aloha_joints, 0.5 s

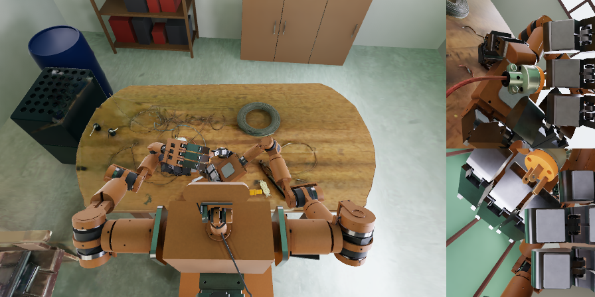R joints 143 -101 -95 -32 54 101 84, 418 81 197, 4 51 86, 96 -26 11, 15, tips -139 -54 128, -139 -96 114, -88 -100 114, -68 -126 102. L joints -137 -86 -67 13 -132 -134 -41, 385 117 187, 13 -61 -78, 29 -73 62, 35, tips -135 64 125, -134 105 122, -110 132 121, -81 152 113. Camera -196 -31 1283, 53 3 -85, 1 -100 -3
[-2.386, -1.505, -1.167, 0.233, -2.296, -2.342, -0.717, 0.29, -0.135, 0.064, 0.125, -0.134, 0.105, 0.122, -0.110, 0.132, 0.121, -0.081, 0.152, 0.113, 2.504, -1.754, -1.658, -0.558, 0.945, 1.759, 1.458, 0.13, -0.139, -0.054, 0.128, -0.139, -0.096, 0.114, -0.088, -0.100, 0.114, -0.068, -0.126, 0.102]

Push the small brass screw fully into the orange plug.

[-2.300, -1.465, -1.166, 0.472, -2.395, -2.243, -0.847, 0.28, -0.135, 0.064, 0.124, -0.133, 0.105, 0.122, -0.109, 0.132, 0.122, -0.081, 0.152, 0.113, 2.505, -1.757, -1.659, -0.558, 0.945, 1.762, 1.458, 0.12, -0.139, -0.054, 0.128, -0.139, -0.096, 0.114, -0.088, -0.100, 0.114, -0.068, -0.126, 0.102]
